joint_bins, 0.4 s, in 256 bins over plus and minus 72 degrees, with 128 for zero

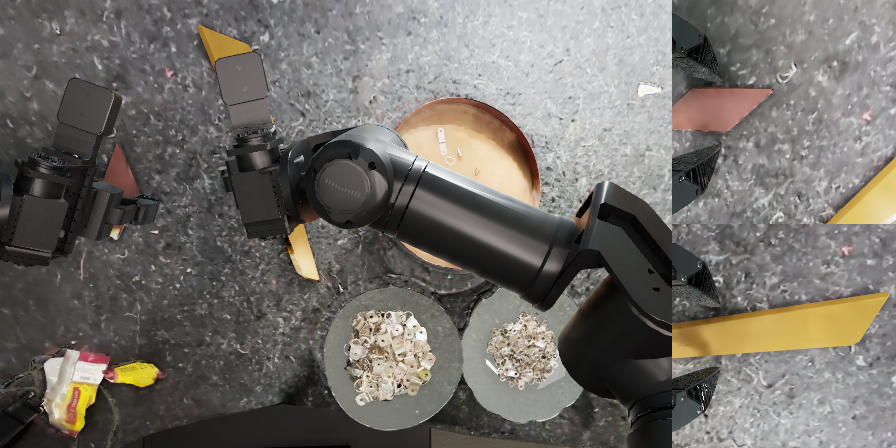R joints -56 -14 82 -78 -120 34 -70, 421 27 19, 22 0 -97, 21 -98 4, 62. L joints -31 46 -43 -97 102 70 52, 384 220 19, 18 -7 -98, -35 -94 1, 65. Camera 306 6 873, 4 -8 -100, -1 -100 8

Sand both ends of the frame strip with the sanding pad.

124 124 122 115 116 129 113 169 123 133 130 121 157 131 151 178
